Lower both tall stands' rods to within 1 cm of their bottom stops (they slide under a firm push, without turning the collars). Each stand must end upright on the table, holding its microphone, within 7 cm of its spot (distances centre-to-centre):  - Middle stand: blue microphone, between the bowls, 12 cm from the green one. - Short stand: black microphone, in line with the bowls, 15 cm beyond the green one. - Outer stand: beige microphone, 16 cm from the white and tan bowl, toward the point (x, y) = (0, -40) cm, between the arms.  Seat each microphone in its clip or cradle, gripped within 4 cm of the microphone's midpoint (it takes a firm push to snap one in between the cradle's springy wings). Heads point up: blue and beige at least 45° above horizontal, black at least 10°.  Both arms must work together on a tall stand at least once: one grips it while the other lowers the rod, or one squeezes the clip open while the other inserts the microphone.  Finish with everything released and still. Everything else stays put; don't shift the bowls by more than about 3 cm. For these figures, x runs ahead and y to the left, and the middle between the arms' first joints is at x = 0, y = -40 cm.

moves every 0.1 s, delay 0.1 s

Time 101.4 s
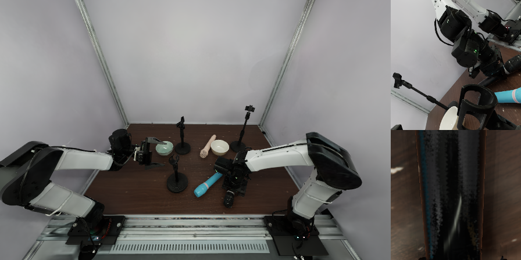C538 R549664334508599509590497457051 L469610346599502486490578438092

R497505504502498502460
R500505502501498501467
R501504501501498500467
R501504501501498500467
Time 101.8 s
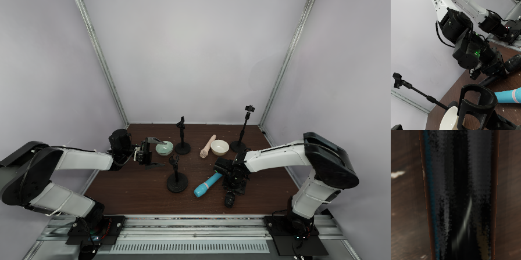C538 R548665335506599510590499456034 L469610346599502486490578438092

R501488501
R501472501
R490451501500499505490
R477430503500500511490
R458421506500501519490
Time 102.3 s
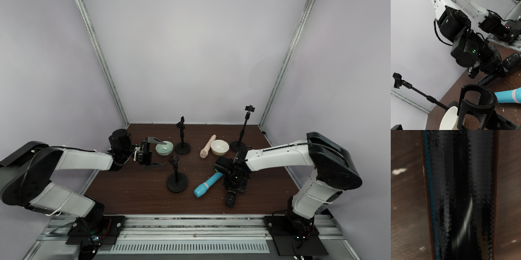C538 R548661335506599510591499458034 L469610346599502486490578438092

R450424504497501521490
R448433501494501521490
R445437500492500521490
R443440499492500522490
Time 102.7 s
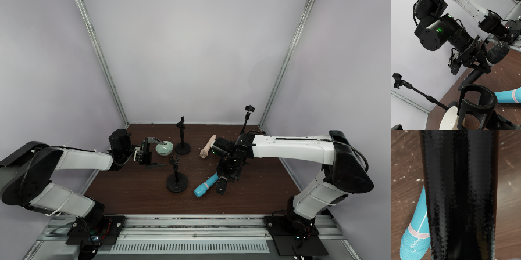C538 R532639338484598511589519459034 L469610346599502486490578438092

R441441500491501522490
R440440500491501523490
R438438500491501524490
R438437499492500525490
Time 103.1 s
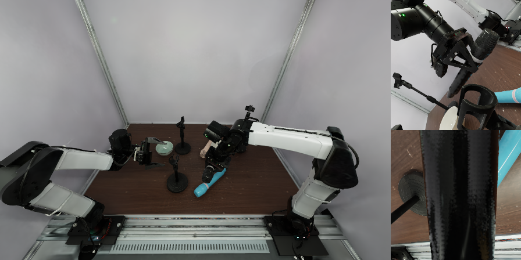C538 R515624341464593506584535458034 L469610346599502486490578438092

R438436498492500526490
R437435499492499526490
R435433499492499527490
R431436501492499528490
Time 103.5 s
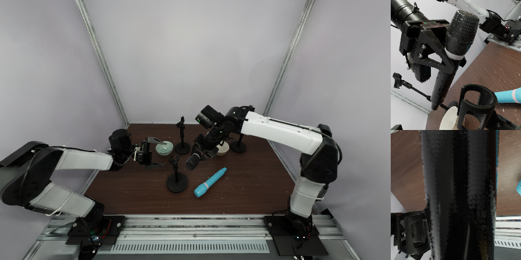C538 R495607345443582502573551455034 L469610346599502486490578438092

R430440501492498528490
R445457495494498523490
R462471489496498517490
R478481484497498512490
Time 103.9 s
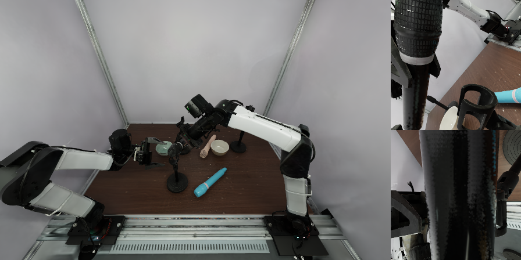C538 R481600348431573498564560451034 L469610346599502486490578438092

R484483485499498510490
R487484486499498510490
R488482487500498510490
R488480487500498510490
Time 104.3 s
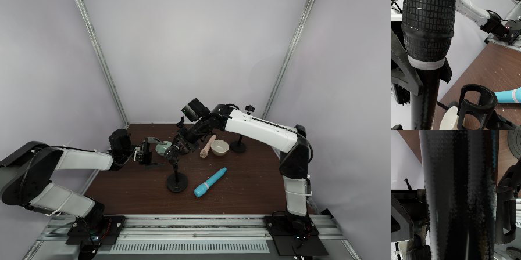C538 R478603346430572497563559450034 L469610346599502486490578438092

R489474488501498511490
R490470489501498511490
R492470489501498511490
R494468490501498510490
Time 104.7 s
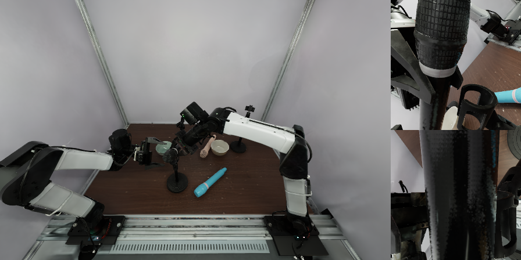C538 R477605345430571496563559449034 L469610346599502486490578438092

R494469489501498510490
R495468489501498510490
R495469490501498509490
R497475493501499507490
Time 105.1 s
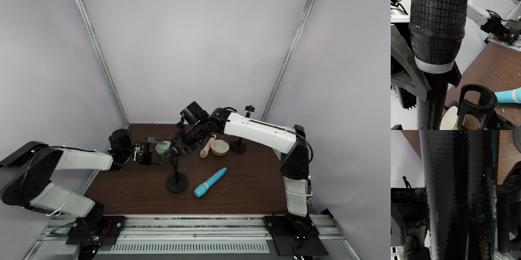C538 R476603344427569496561561450034 L469610346599502486490578438092

R498485497501499504490
R498495501
R498500502
R499501502
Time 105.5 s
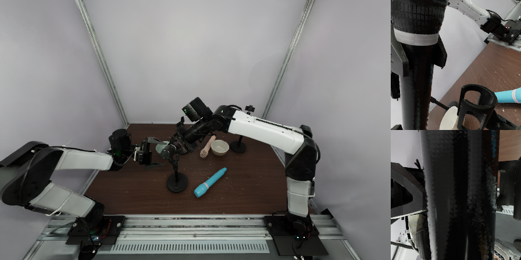C538 R475597342424565495558565451034 L469610346599502486490578438092

R499501502
R499503502
R499503502
R499504502
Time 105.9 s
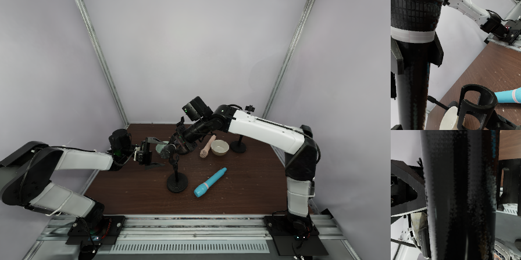C538 R475596342423564496558566451034 L469610346599502486490578438092

R500505502
R500506502
R500507501
R500507501
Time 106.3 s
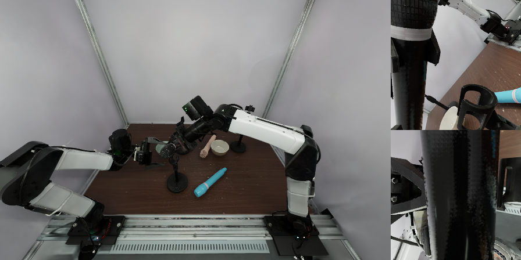C538 R475595342423564496557566451034 L469610346599502486490578438092

R497511499500500500490
R494515496500500502490
R494520492
R495523488
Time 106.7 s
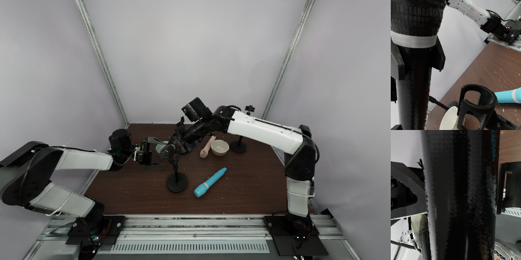C538 R474599343423564495558566451034 L469610346599502486490578438092

R498514486500500502490 L500500501
R500504487501500503490 L500500502
R502494492501501504490 L508500499502500499500
R503492493501501503490 L517500497
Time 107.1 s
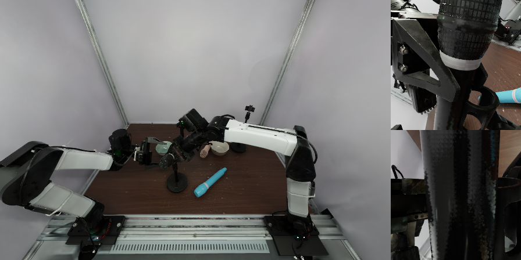C538 R473608340425566494560564451034 L469610346599502486490578438092

R502492493 L523500496503500499500
R502492493 L523500498
R502493493 L515498503503498499500
R502492493 L513496505503498499500
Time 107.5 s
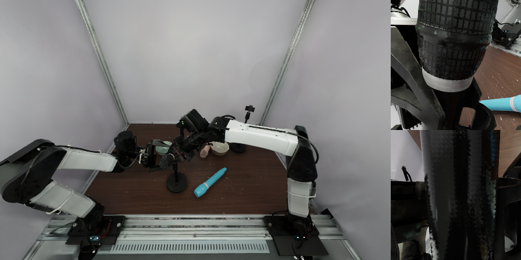C538 R473608340424565494559564451034 L475612343599503484488577438092

R502493493 L513494505504498498500
R502494495 L514494503503499498500
R501497499 L511495503503499498500
R502499503 L509495503503499498500
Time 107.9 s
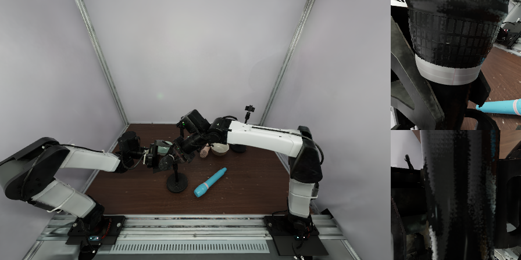C538 R473606337423564494558565452034 L478612343599503484488578438092

R501500504 L509493503503499498500
R502501504 L510493501503500498500
R501501504 L511493501503500498500
R501501503 L508494502
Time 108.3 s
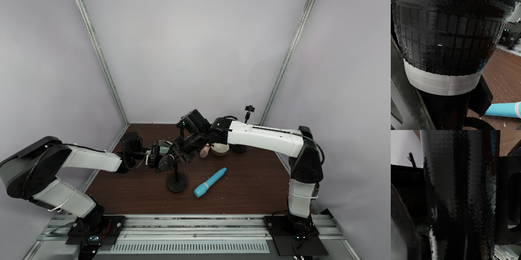C538 R473606337423564494558566452034 L481612343599503484488578439092

L505495503
L503494504503500498500
L502494503503500498500
L502494503
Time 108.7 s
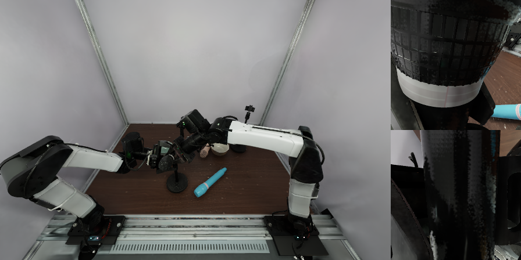C538 R473606337423564494558566452034 L482612342599503484488578439092

L502494503503500498500
L502494502
L501496502
hold
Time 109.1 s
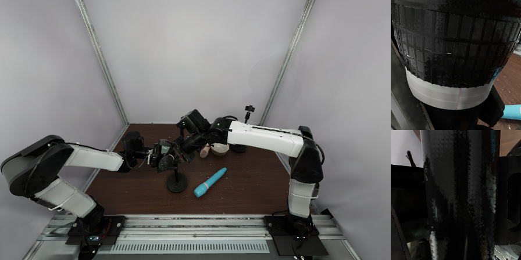C538 R473606337423564494558566452034 L482611343599502484489579440092

hold
hold
hold
hold
R498500500 L500502498499500501474
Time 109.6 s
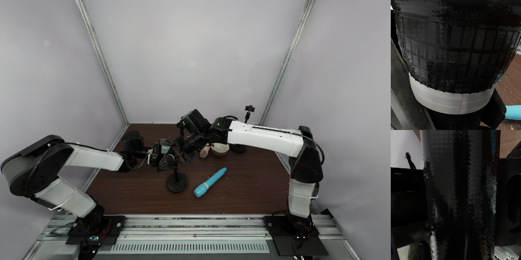C538 R473606337423564494558566451034 L482611343599502484489580441092

R497500499 L500504497499500501474
R496501499 L500504497499500501474
R496502497 L499503497500500500490
R496505496 L498504497500499500484
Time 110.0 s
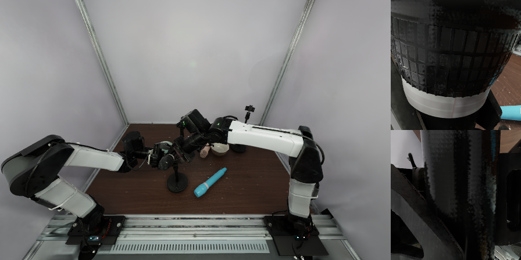C538 R473606337423564494558566451034 L483611343599502484488580441063

R496507494 L498505496499500500487
R496510494 L498507495499500500480
R496512494 L498508493498500500483
R496512494 L498508493498500501486
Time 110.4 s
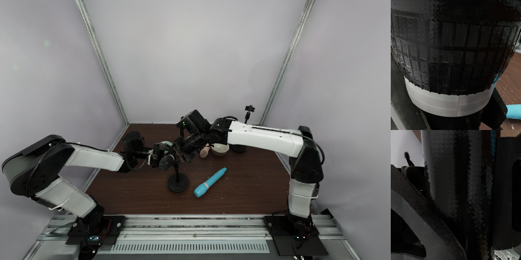C538 R473607337423564493558565450034 L483611343599502485490581442050

R496509495 L497508492497500501484
R496509494 L497509491497501501488
R496507495 L497507492498501501491
R496506496 L497506493497501501462
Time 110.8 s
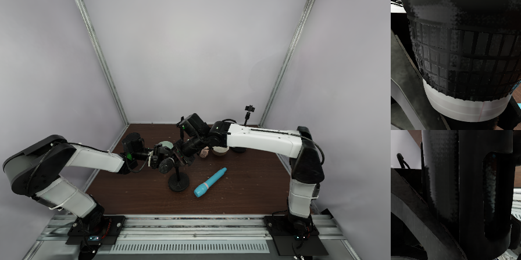C538 R473609336423564493558564450034 L483612343599502485490581442039

R496505497 L497506494497501501462
R496505497 L497506494497500501462
R496505497 L497506495497500501490
R496505497 L497506495497500501490
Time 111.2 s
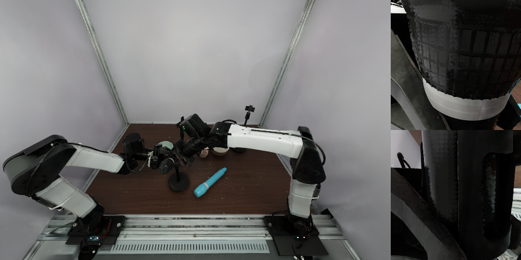C538 R473609335423564493558565450034 L483613342599502485490581443039

R496505498 L498506495496501501490
R497505500 L498505496496500502490
R498504501 L499505497495500502490
R498504502 L499505498495500502490
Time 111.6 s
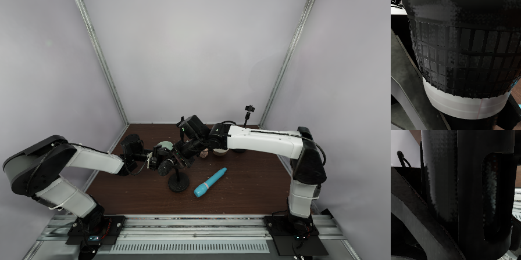C538 R472609334423563494558565451034 L482613341599501484490582444038

R499503502 L500505499495500502490
R499503503 L500505500495500502490
R499503503 L500505500495500502490
R499503502 L500504500495500502490
R499503502 L500504500495500502490
R499503501 L500503500496500502490
R499503502 L500503500496500502490
R499503501 L500503500496500502490
R499503501 L500503500496500501490
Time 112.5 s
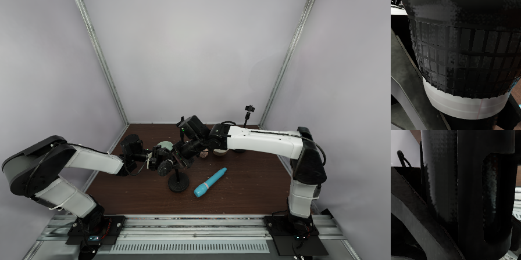C538 R472609334423563493558565451034 L482613341599501484490582444038

R499503501 L500503500497500501490
R499503501 L500503500497500501490
R499503501 L500503500497500501490
R499503501 L500503500
R500503502 L500503500
R500503502501500499537 L500503500
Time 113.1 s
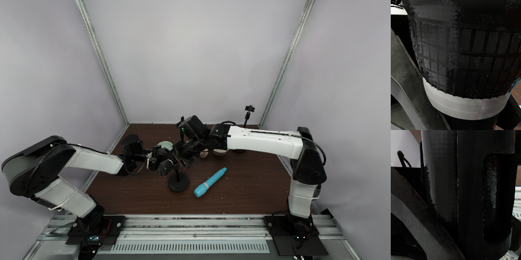C538 R472609334423563493557565450034 L482613341599501484490582443038

R500503502501500499537 L500503501
R500503501501499499535 L500503501
R502502497 L500504499
R504501496 L500504498504502501490
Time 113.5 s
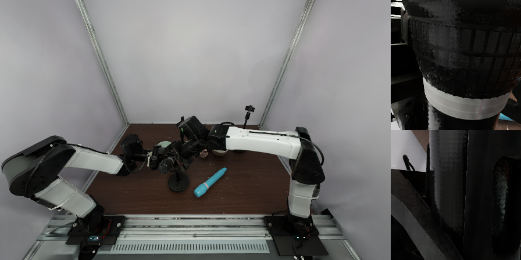C538 R471610335422563495556567451070 L482612342599501486491578439038

R504501496 L500504498504502500490
R504501496 L500504498504502500490
R512494497 L500504498504501501490
R520487498 L500504498504501500490
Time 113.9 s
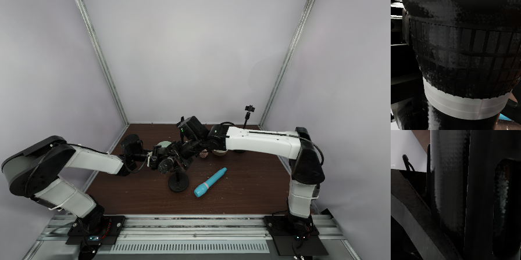C538 R471610335423563495557566452070 L482612341599501486491579439038

R528479500 L500504499503501500490
R535470502 L500503499503501500490
R542465504504494501488 L499503499503501500490
R546464503508487502488 L500503499503501500490
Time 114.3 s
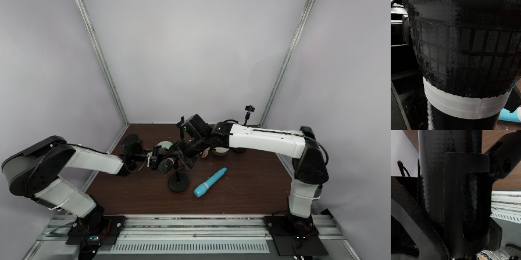C538 R477609336425566494559564451068 L482613341599501485490579439038

R545473499511480501491 L496493501504501500490
R543483495513476499500 L493482503504501500490
R536492490513473498500 L486472508504499500490
R531496486514471498500 L480461512505496499490
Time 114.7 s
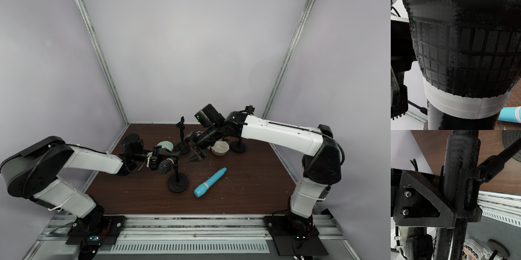C538 R488604340426567491566567466058 L482613340599503484488578438038

R525495485512473500500 L471453521507491497490
R520493486512475501500 L467447525511488496490
R517491488511477502500 L465442527514486494490
R512489491508483503500 L475443521518490493490
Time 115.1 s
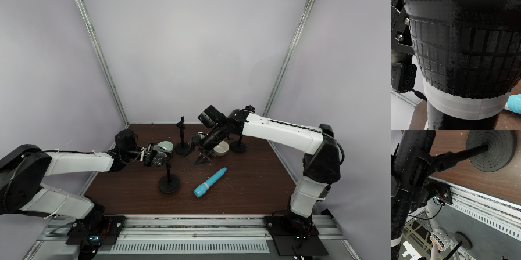C538 R495607337433572482574566490058 L473611345599508491488568428038

R510490492507484503500 L475438520523490492490
R510493493507484502500 L473432521526490492490
R507492494505487502500 L477432518528492492490
R507494495505487502500 L474426519531491492490
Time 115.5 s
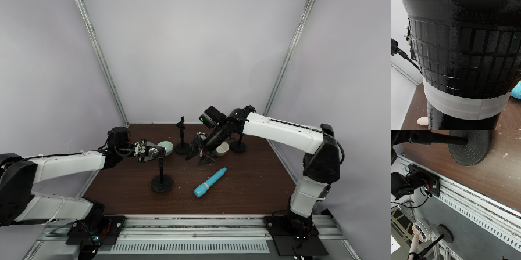C538 R498608336436574478575566506058 L465610351599512502495561421038

R505494496503490502500 L484430511533496492490
R504493496502493502500 L488434507533498493490
R505494496503491502500 L481433512533495494490
R507496495504488501500 L473429517534492495490
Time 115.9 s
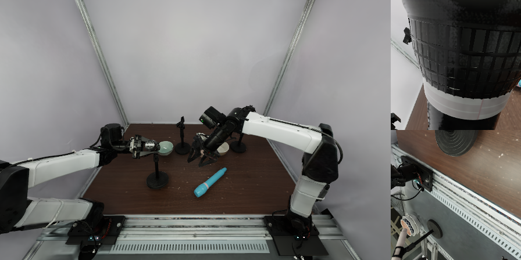C538 R500609335439575476574565515058 L461607354599512509500559420038

R506495496503489501500 L475429516535493494490
R504494497502492502500 L484431510536496495490
R505495496503491502500 L483432508536497497490
R504493496502492502500 L486434506535498497490
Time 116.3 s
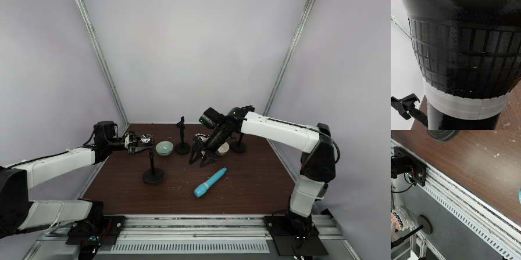C538 R501611335442577474573563525058 L454605360597512519508559420038

R507496495503489501500 L475432514535494498490
R508499495504487500500 L469432519537491499490
R507497496503489501500 L475435515536494500490
R507498496504488501500 L472435517536493501490
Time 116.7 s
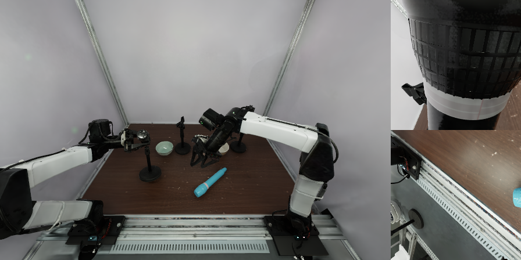C538 R503612334445579472571562534058 L447603364595512528515559420038

R506495497503491501500 L482438510535497502490
R507497497505489501500 L475440515534494503490
R508499497506487500500 L469441521534491504490
R510501497507485500500 L463441526533489505490
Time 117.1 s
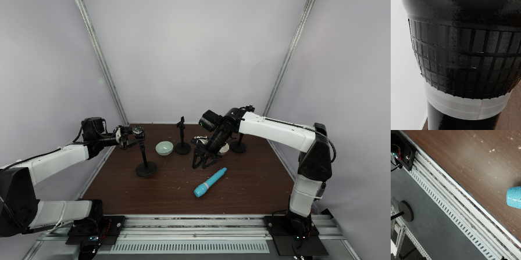C538 R504614333448580470567560543058 L440601369593512536522560423038

R509500498506488500500 L470442521533492506490
R509500499506487499500 L471443522533492507490
R510501499507486499500 L470444524533492508490
R512503499507484498500 L464447530532489509490
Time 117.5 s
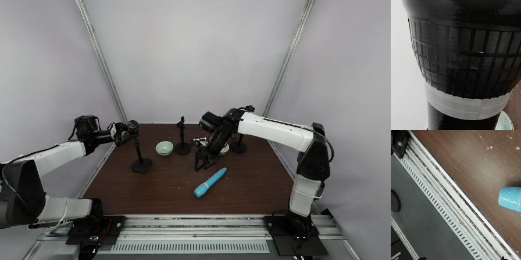C538 R507616333453582468562556555058 L431600376588512546530560426038

R510501499506488499500 L470445524533491510490
R510500498506487499500 L481452527534492511490
R511500499507487499500 L490459530535492512490
R512501498507484498500 L492469538534491512490
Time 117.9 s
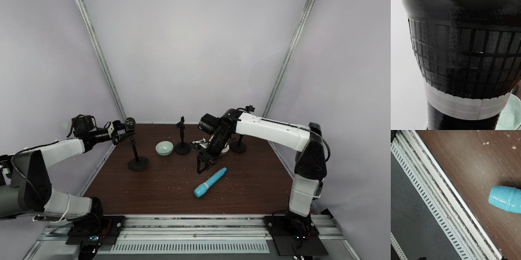C538 R509618333459585468555552566058 L424603382583514554537558427038

R513503498508482498500 L497476540534491512490
R513505498508481497500 L503478538534492511490
R513504497508482498500 L506474532534493510490
R514504497509480497500 L499477527533494509490
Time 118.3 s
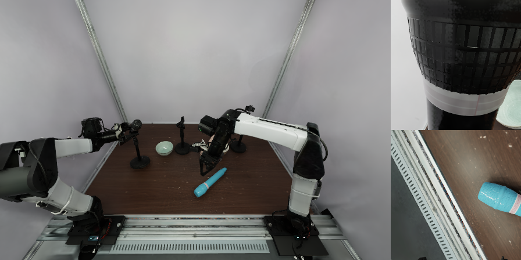C538 R512621333465588468544545577058 L425611391580516557538561431038

R516505498510477497500 L489488524529493508490
R518508497511475496500 L484495521525492508490
R518509496511473495500 L484501518521492507490
R518511495511472494500 L484505515518491507490
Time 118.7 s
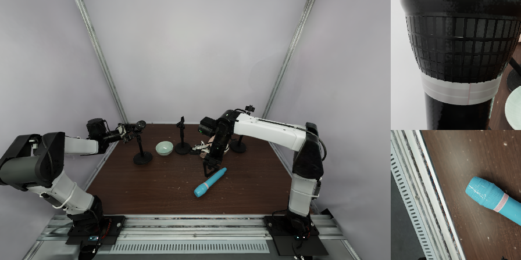C538 R515623334472592472529536589058 L427611394581509557535571439038

R519512495510471493500 L484510514514491506490
R519515496510471492500 L484509513511490506490
R519516497510472492500 L483508513508489505490
R516517497510472491500 L483507513505489505490
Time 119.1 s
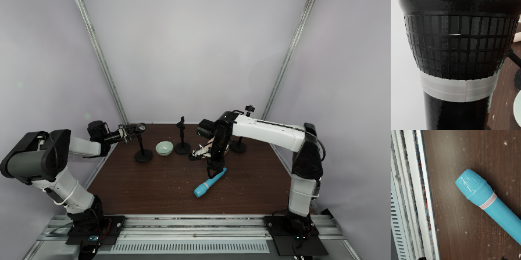C538 R518626335481596478505523597058 L428612394582504557533577446038

R513517498510472491500 L483507513504489504490
R509518500510472491500 L483507514504489504490
R507520502510472491500 L483507514504489504490
R504521504510472491500 L483507514504489504490
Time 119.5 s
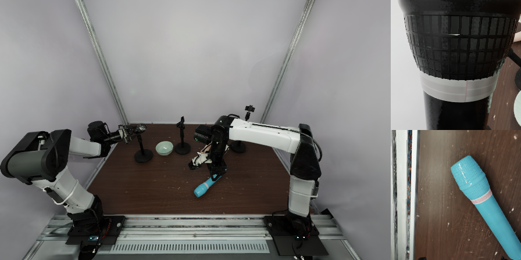C538 R520631336492599485481513597058 L428612394582504557533578447038

R502520506510472491500 L483507514504489504490
R498520508510472491500 L483507513504489504490
R496520509511472492500 L483507513504489504490
R494519509511473492500 L483506513504489504490
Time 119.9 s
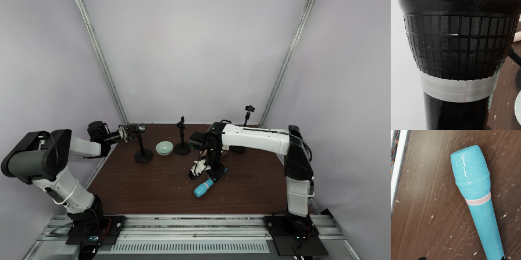C538 R520639337505600494454508589058 L428612394582504557533578447038

R492517510511474493500 L483507513503489504490
R494511507508481495500 L483506514503489504490
R497511505506487496500 L483506514503489504490
R500509504504493498500 L483506514503489504490
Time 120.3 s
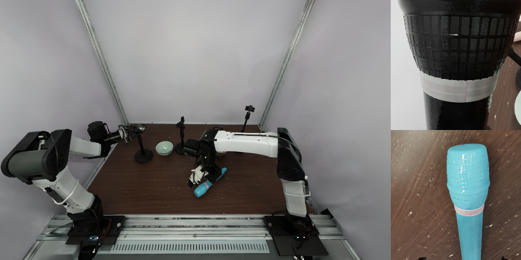C538 R518643340510600503438504579058 L428612394582504557533578447038

R502509502502496498500 L483506513503489504490
R503511499501497498500 L483506514503489504490
R503511498 L483507514503489504490
R503511498 L483507514503489504490
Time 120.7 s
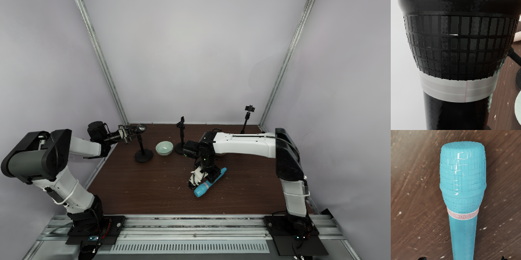C538 R517646341510599506435502576058 L427612394582504557533578447038

R503511498 L483506514503489504490
R502509499 L483506514503489504490
R503507498 L483506514503489504490
R503504498 L483506513503489504490
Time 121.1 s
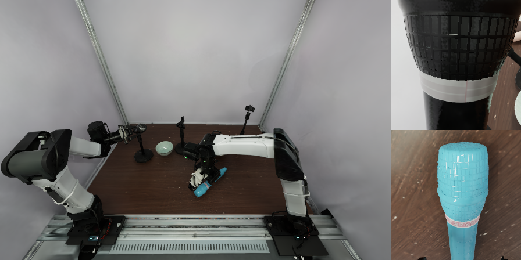C538 R517649341509599506434501575058 L427612394582504557533578447038

R504503498 L483506514503489504490
R505502497 L483507513503489504490
R505502497 L483507513503489504490
R505502497 L483506514503489504490
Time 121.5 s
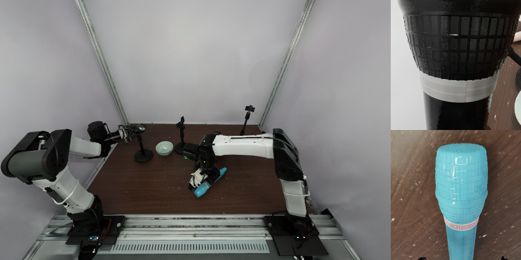C538 R517649341509599506434501575058 L427612394582504557533578447038

R503500498 L483506514503489504490
R501500498 L484506513503489504490
L483506514503489504490
L483506514503489504490
L483506514503489504490
L483506514503489504490
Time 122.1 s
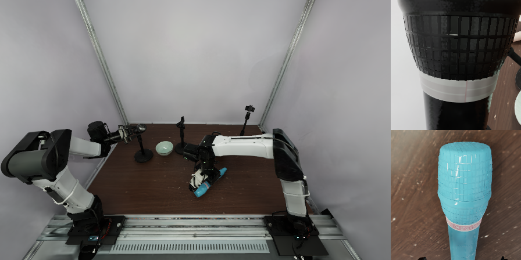C538 R518650341510599507434502575058 L427612394582504557533578447038

L483506513503489504490
R500500500 L500500500500500500490
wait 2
L497500502
R500498500 L497500502
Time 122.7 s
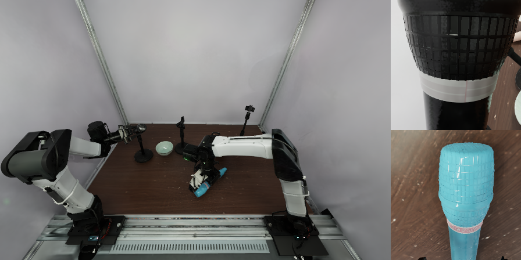C538 R518650341511599506434502575058 L427612394582504557533578447038

R499498500 L497500502
R499498500 L497500502
R499498501 L498500502
R498498501 L498500501
R498498501 L499500501
R496507505501500502500 L499500501500499500540
R494517509501500503500 L499500501500499500540
